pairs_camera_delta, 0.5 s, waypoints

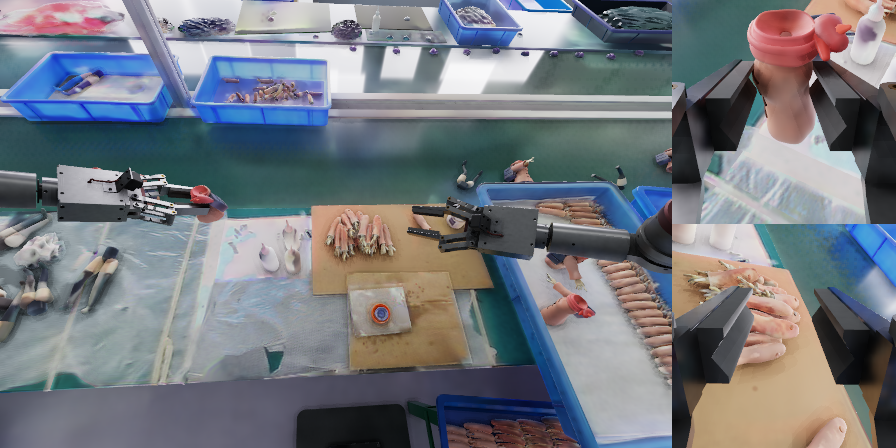R 167 -6 563, -85 -13 50, 26 -95 19, 34. L -279 -46 551, 67 0 74, 49 75 -45, 32. Camera 563, 4 -53 -85

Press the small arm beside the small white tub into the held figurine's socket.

R: position x=-16 y=-19 z=+35 rotation rx=-8.0 ry=+2.7 rz=+27.6 | L: position x=-1 y=-1 z=+0 rotation rx=-0.5 ry=-0.6 rz=-0.3 grip=-32
